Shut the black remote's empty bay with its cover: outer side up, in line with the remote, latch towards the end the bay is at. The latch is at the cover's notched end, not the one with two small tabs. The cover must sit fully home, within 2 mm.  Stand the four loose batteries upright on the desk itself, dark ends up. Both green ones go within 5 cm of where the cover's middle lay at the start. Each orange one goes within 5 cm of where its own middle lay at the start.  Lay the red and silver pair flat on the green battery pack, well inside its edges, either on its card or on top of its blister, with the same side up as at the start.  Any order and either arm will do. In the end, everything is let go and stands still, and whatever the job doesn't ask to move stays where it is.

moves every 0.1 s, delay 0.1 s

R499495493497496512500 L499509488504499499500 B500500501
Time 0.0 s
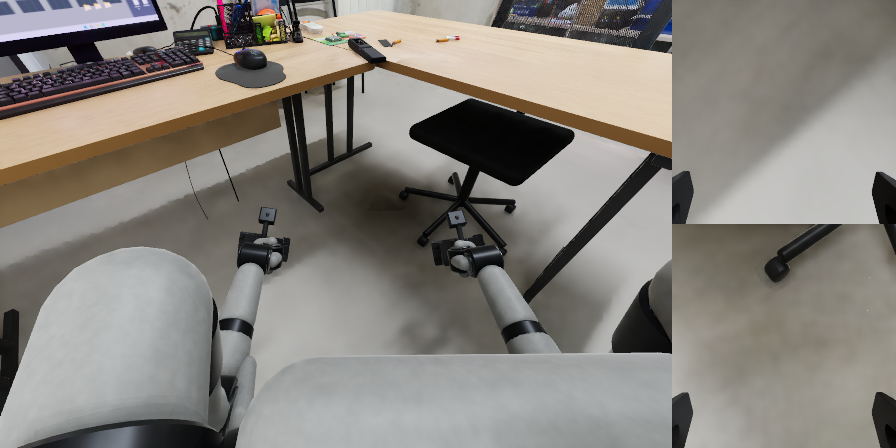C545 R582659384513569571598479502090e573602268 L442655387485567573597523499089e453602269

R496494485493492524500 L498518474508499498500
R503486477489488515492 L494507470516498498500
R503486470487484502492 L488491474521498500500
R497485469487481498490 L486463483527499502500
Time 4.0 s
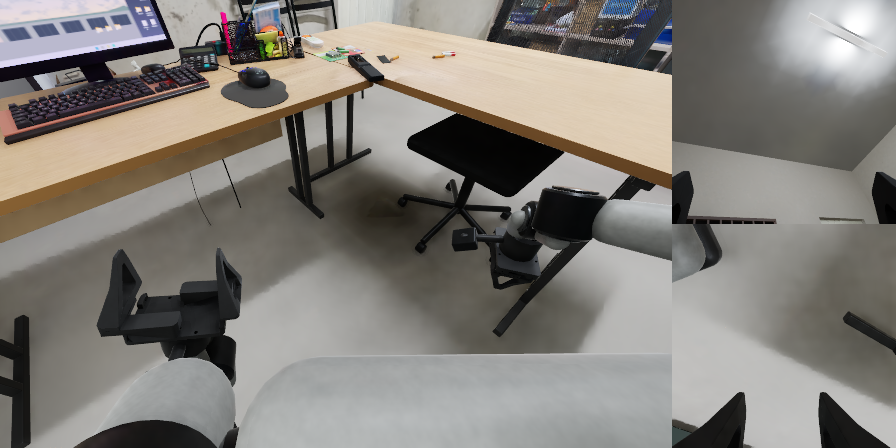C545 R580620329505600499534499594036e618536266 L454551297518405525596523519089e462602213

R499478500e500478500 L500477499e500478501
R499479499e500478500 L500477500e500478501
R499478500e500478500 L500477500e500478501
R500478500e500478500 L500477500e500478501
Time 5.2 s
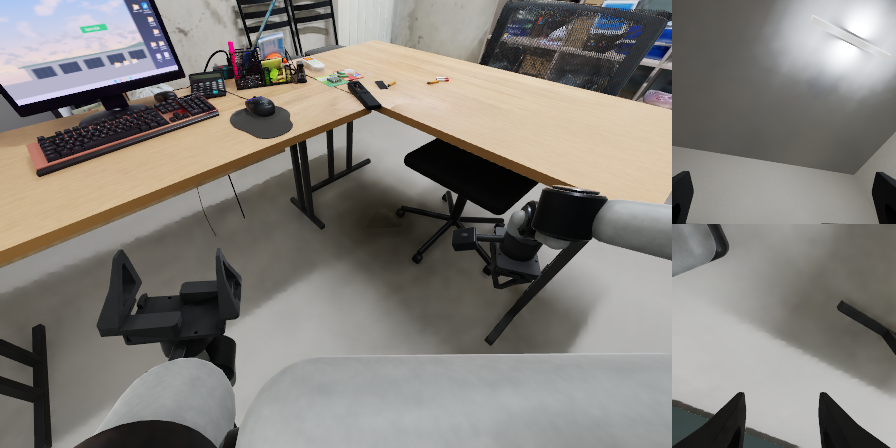C545 R585622325505600499534499594036e623538262 L459553292518405525596523519089e468603208

R499478500e500478500 L500477500e500478501
R500478499e500478500 L500477500e500478501
R500478499e500478500 L500478499e500478500
R499479499e500478500 L500477499e500478500
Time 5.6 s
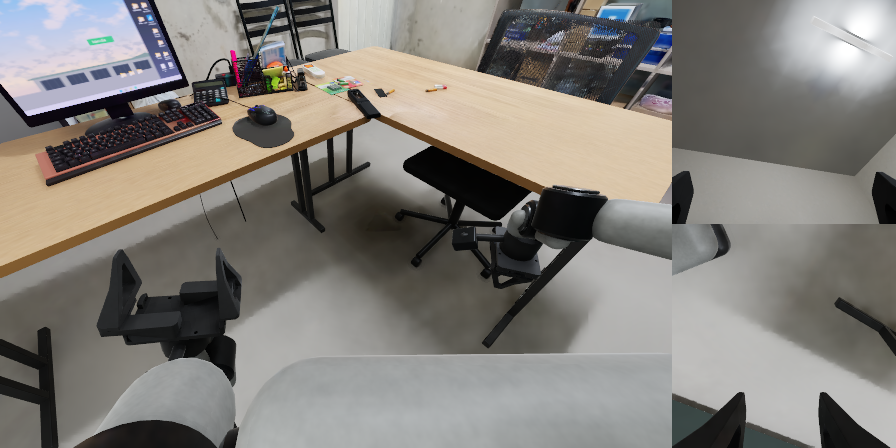C546 R581622328505600499534499594036e619539266 L455554295518405525595523519089e464604211

R499479499e500478500 L500477500e500478501
R499478500e500478500 L500477500e500477501
R499478499e500478500 L500477500e500477501
R499479499e500478500 L500477499e500478500
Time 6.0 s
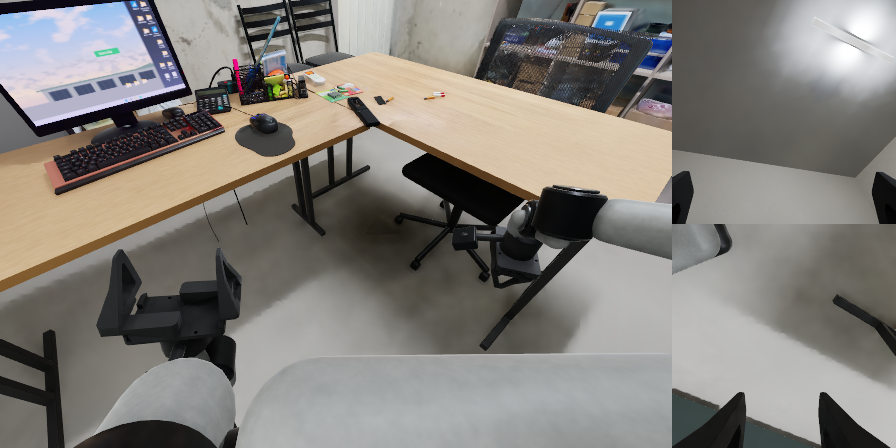C546 R582622326505600499534499594036e621539263 L457554293518405525595523519089e465604209

R500478499e500478500 L500477499e500478500
R500479499e500478499 L500478500e500478501
R499479499e500478500 L500477500e500478501
R498479499e500478500 L500478500e500478501
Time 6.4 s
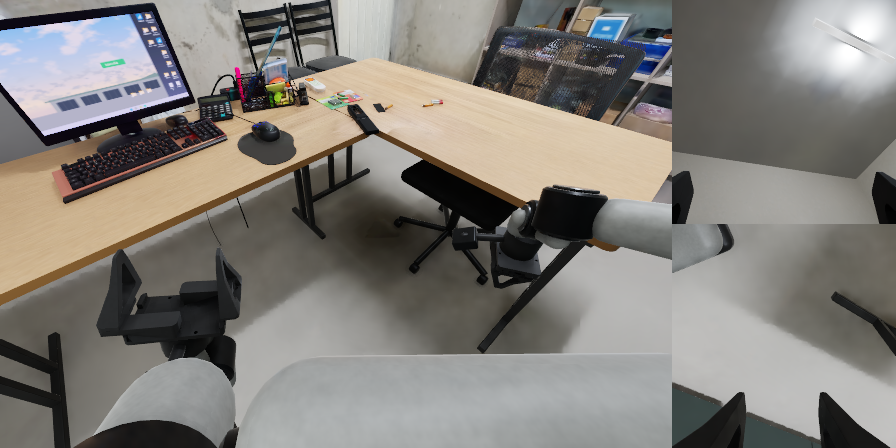C545 R582616330505600499533499594036e621532267 L457547296517405525595523520089e466598212

R499479499e500479500 L500478500e500478500
R500478499e500478500 L500478499e500478500
R499478499e500478500 L500477499e500478500
R499479499e500478500 L500477500e500478501
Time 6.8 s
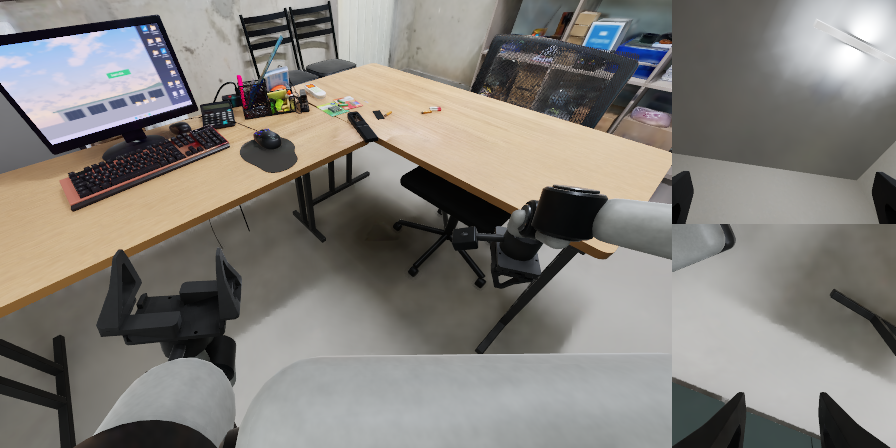C545 R580620329505600499534499594036e619537266 L455552296518405525595523519089e463602212

R499479499e500478500 L500477500e500478501
R499478499e500478500 L500477500e500477501
R499478499e500478500 L500478500e500478501
R499478499e500478500 L500478500e500478500
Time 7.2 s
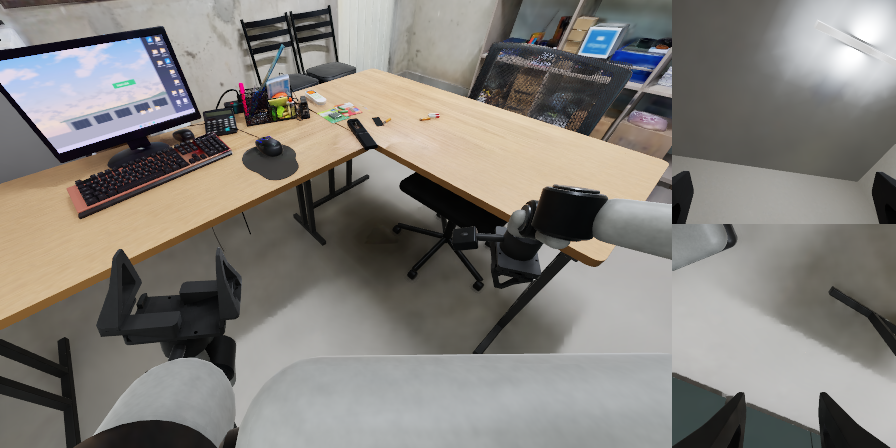C546 R582625329505600499535499594036e620541265 L456556297518405525596523518089e463607213

R499479500e500479500 L500478499e500478500
R499479499e500479500 L500478499e500478500
R499478499e500478500 L500477500e500478501
R499478499e500478500 L500477500e500478501
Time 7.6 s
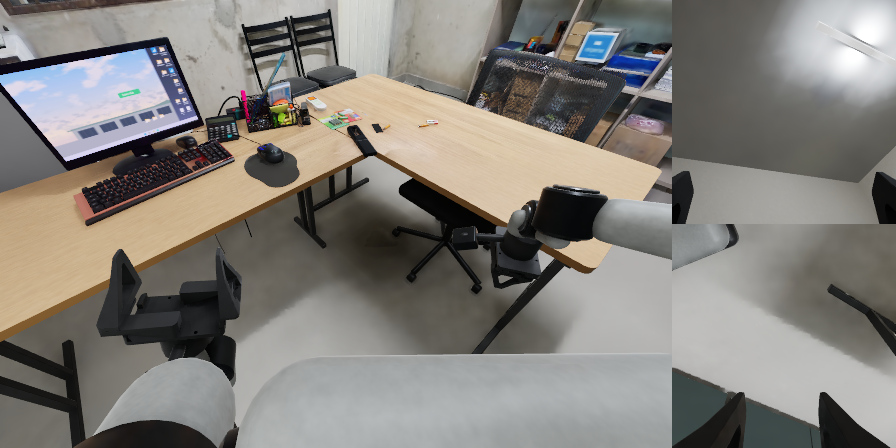C546 R581623329505600499534499594036e619539266 L455554295518405525595523519089e464605212

R499479499e500478500 L500477500e500477501
R499479499e500478500 L500478500e500477500
R499478499e500478500 L500478500e500478500
R499478500e500478500 L500477499e500478500
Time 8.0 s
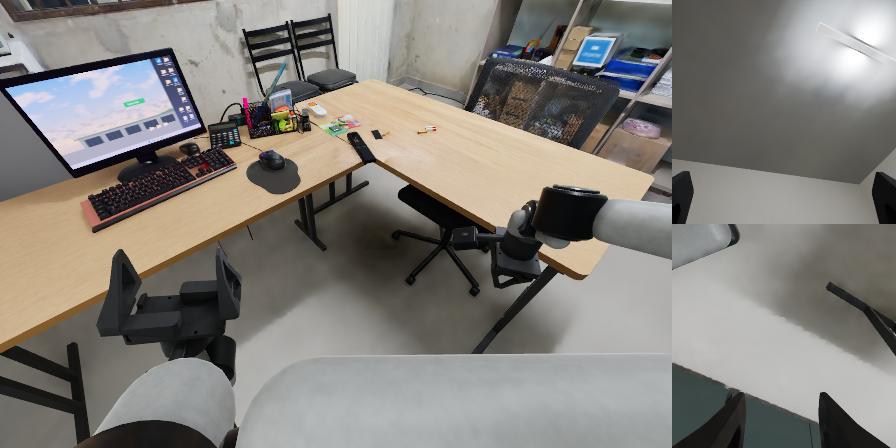C546 R583621330505600499534499594036e621538267 L457553297518405525595523519089e465603213

R499479499e500479500 L500478499e500478500
R499479499e500478500 L500478500e500478500
R499482499e500481500 L500481500e500481501
R499488500e500489500 L500488499e500488501
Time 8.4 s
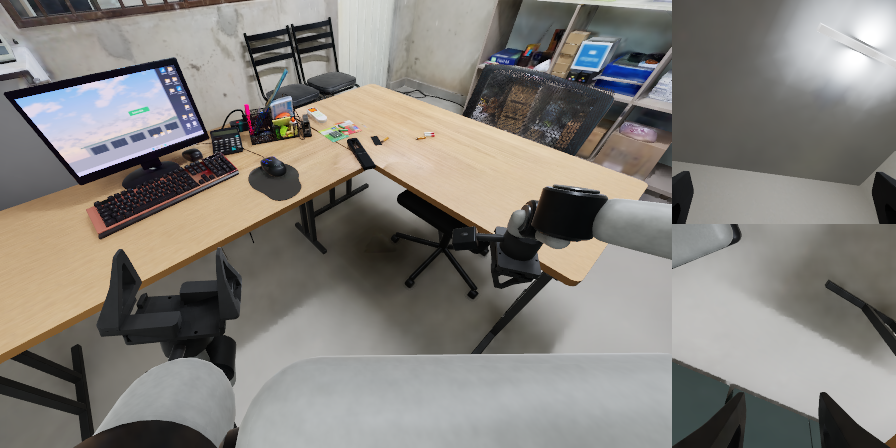C545 R579620329505600499534499594036e617537266 L453552296518405525595523519089e461603212

R499496500e500495500 L500494499e500493501
R500499499e500498500 L499498500e501495501
Re500499499 Le501495501
Re500500500 Le501495501
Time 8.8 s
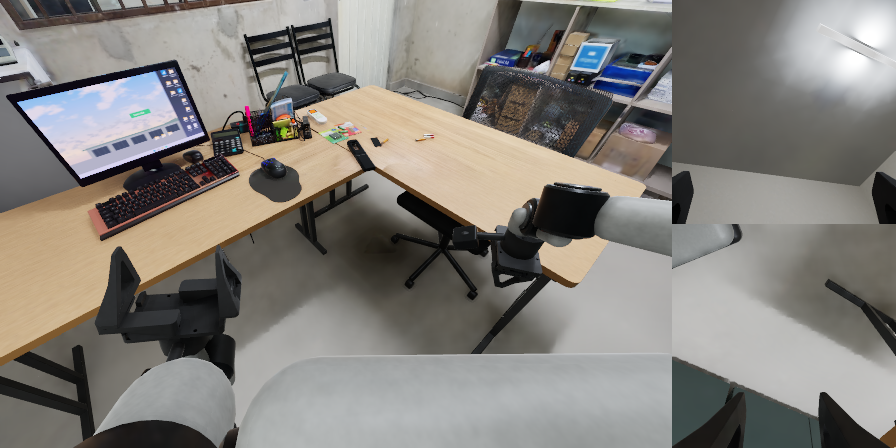C546 R581622324505600499534499594036e619539261 L455554292518405525596523518089e463605208

R498499499
hold
hold
hold
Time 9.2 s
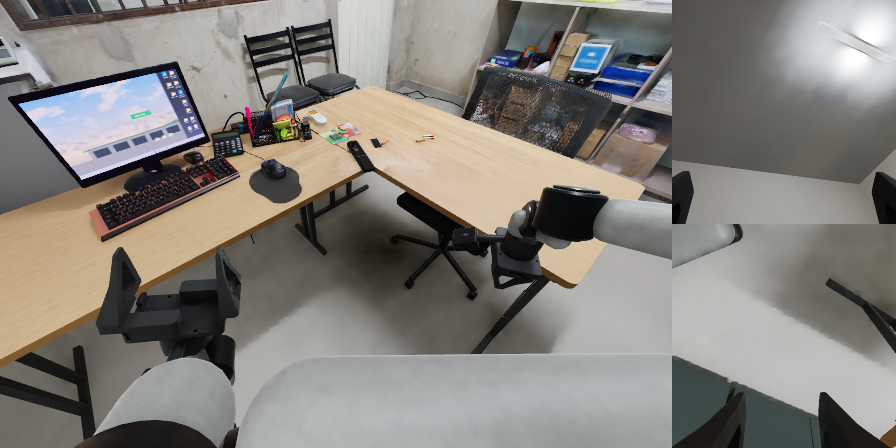C546 R581623324505600499535499594036e619540261 L455555292518405526596523519089e463605208

B505501500
B510502500
B514503500
B518504500
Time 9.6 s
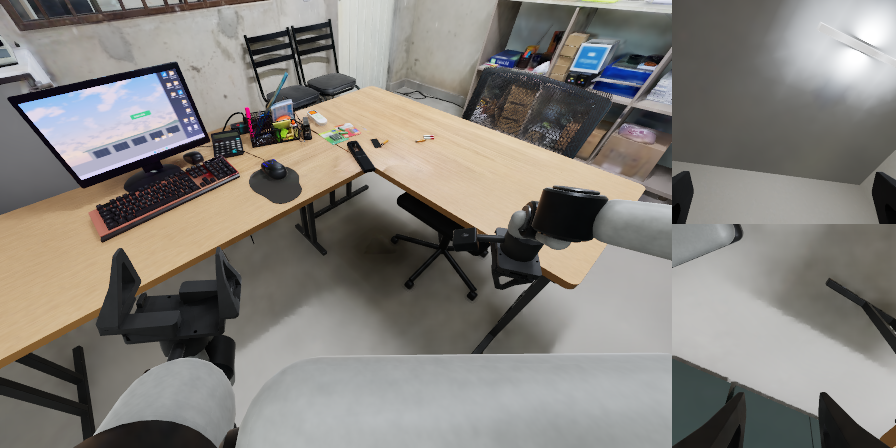C546 R581623325505600499535500594036e619540262 L455555293518405526596523518089e462605209

B519504500
B519504499
B519505499
B519505500
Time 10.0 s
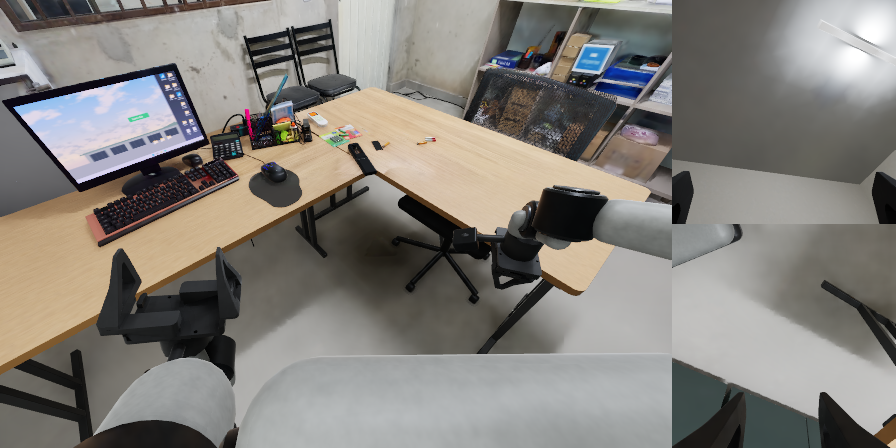C545 R584623331506600499534499594036e622539268 L458554298518405526595523519089e466605214

B518505500
B519505500
B519505500
B519505500
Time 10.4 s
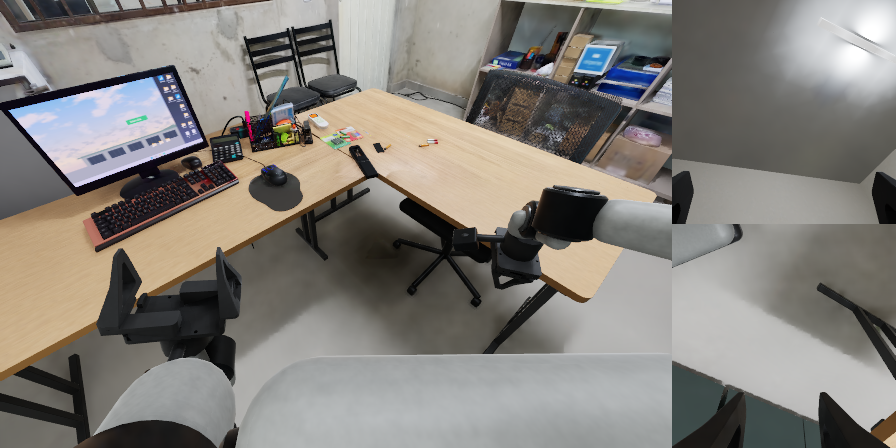C546 R582625325505600499535499594036e619541262 L456556293518405525596523518089e463606209

B519505499
B519505499
B518504499
B518504500
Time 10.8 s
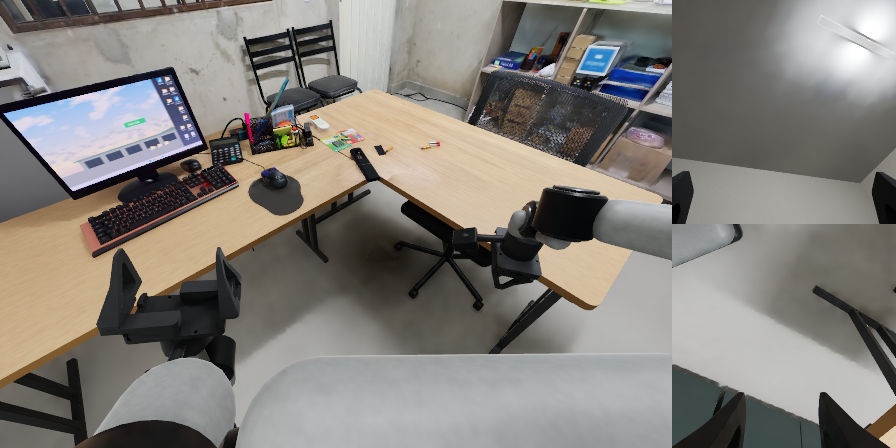C545 R580622328505600499534499594036e618538265 L454554296518405526596523519089e462604212

B519504500
B519505500
B519505500
B519505500
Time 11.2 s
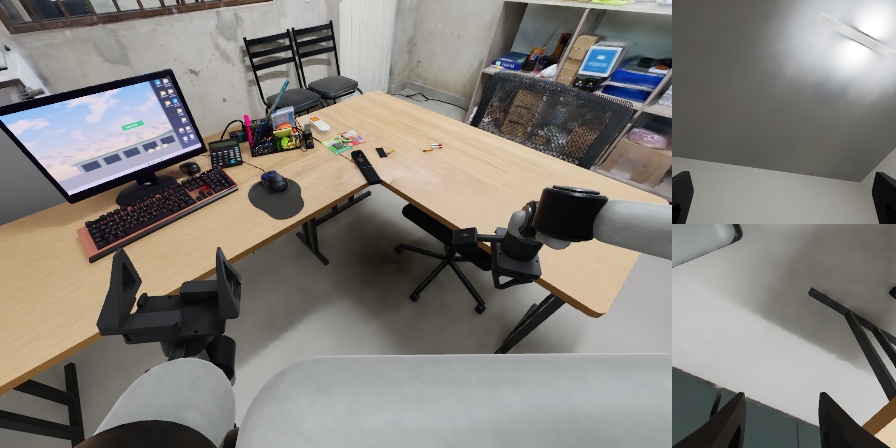C546 R581623329505600499534499594036e619539266 L455554297518405526596523519089e463604213

B519505499
B519505499
B519505500
B519505500
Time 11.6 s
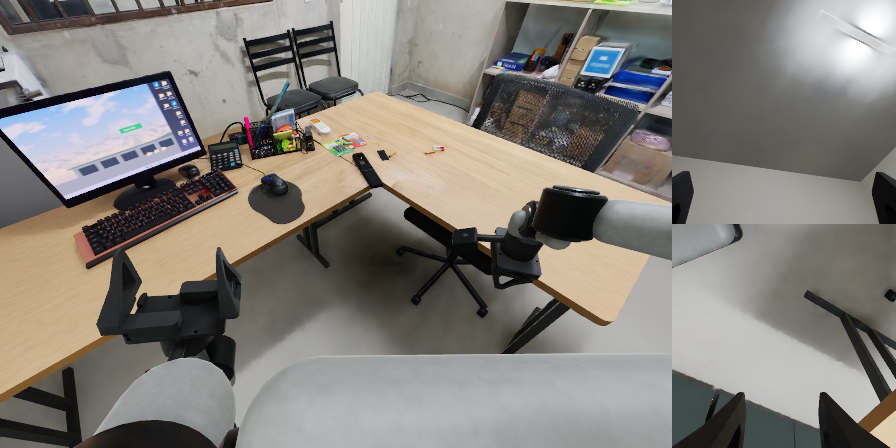C545 R584622330505600499534499594036e622538267 L458554298518405526596523519089e466604214

B519505500
B519505500
B518505499
B518505499
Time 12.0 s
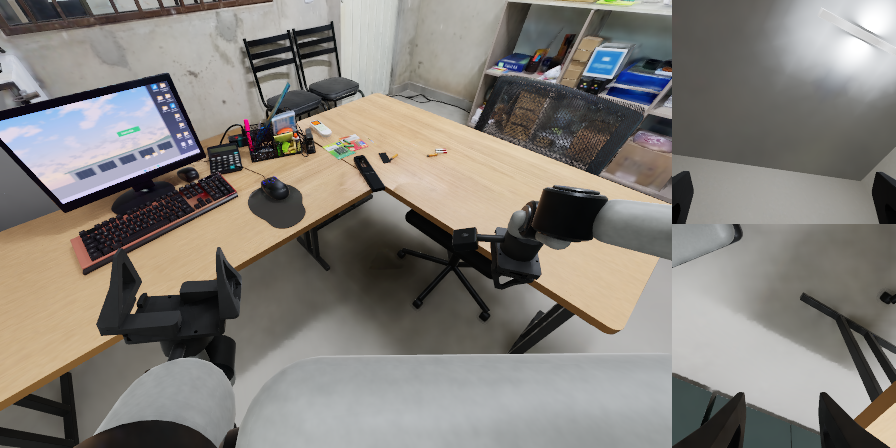C546 R581620328505600499535499594036e618537264 L455552296518405526596523518089e462602212

B518505500
B519504500
B519504500
B519504499
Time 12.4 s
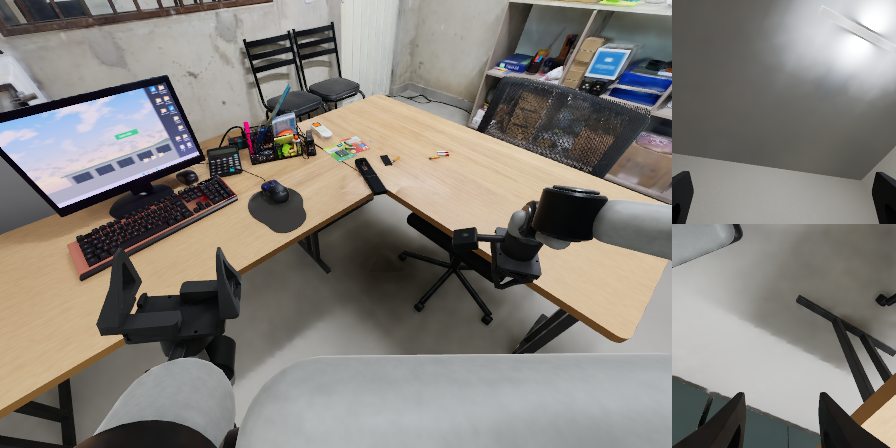C545 R584625333505600499534499594036e622541270 L458556301518405526595523519089e466606217

B519505499
B519505500
B519505500
B519505499
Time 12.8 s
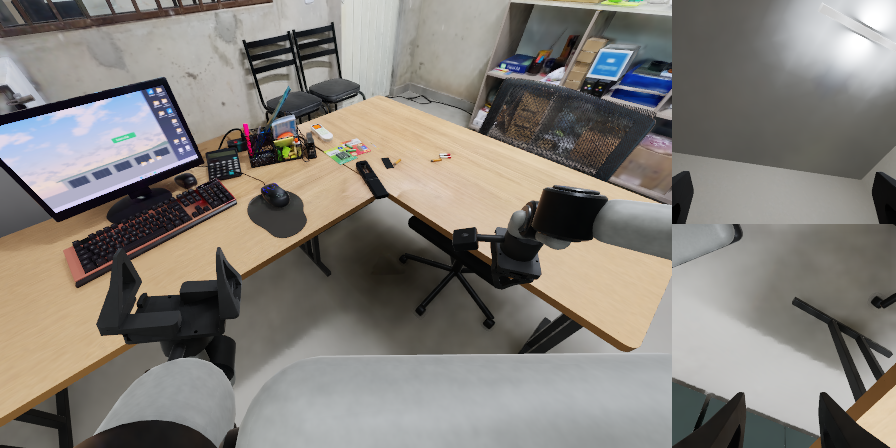C546 R582622328505600499533499594036e621538265 L457554294518405526595523519089e465604210

B519505499
B519505499
B519505500
B519505500
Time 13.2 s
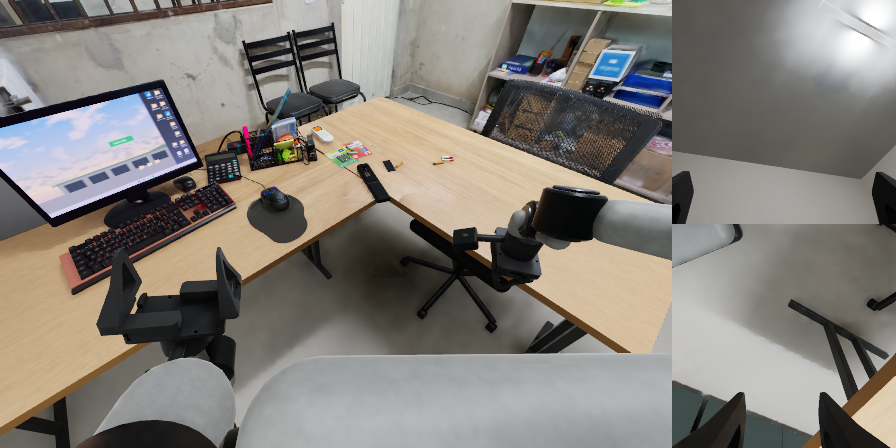C546 R584619325505600499534499594036e622535263 L458550292518405526595523519089e466601208

B519505499
B519505499
B518505499
B518504500
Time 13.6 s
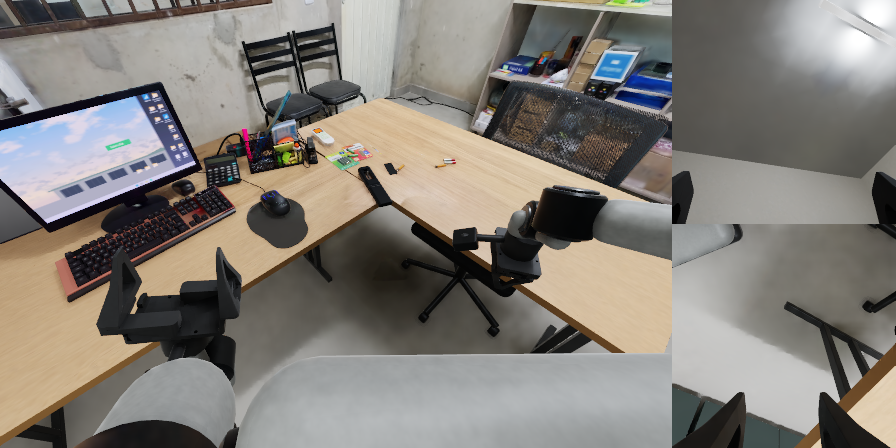C545 R579622333505600499533499594036e618538270 L454553299518405526595523520089e462603215

B518504500
B519504499
B519505499
B519505499
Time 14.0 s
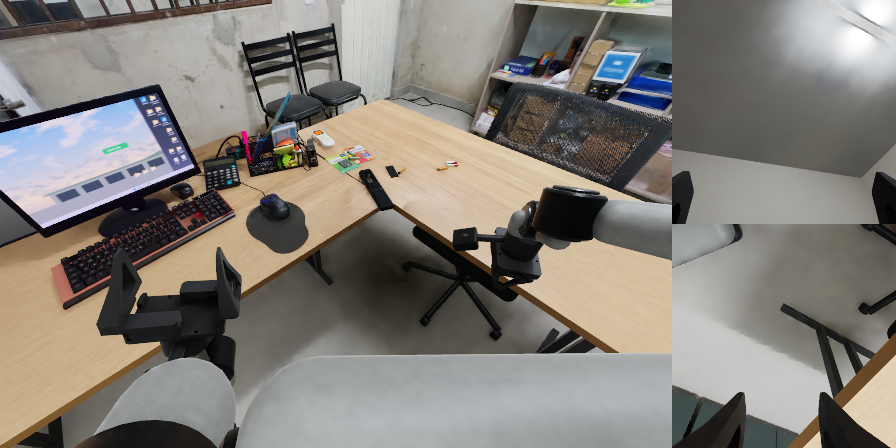C545 R586623329505600499534499594036e625539267 L461554297518405526595523519089e469604213

B519505500
B519505500
B519505499
B519505499
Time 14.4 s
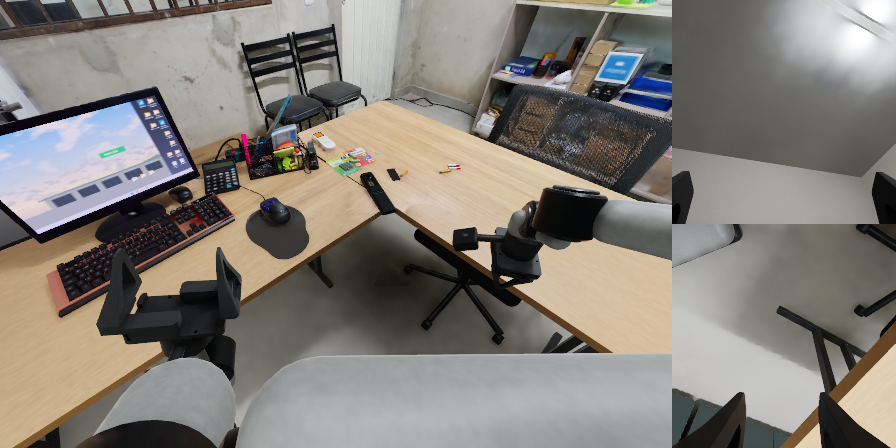C545 R579623328505600499534499594036e617539265 L453554295518405526595523519089e461604211

B519505500
B519505500
B519505499
B519505499
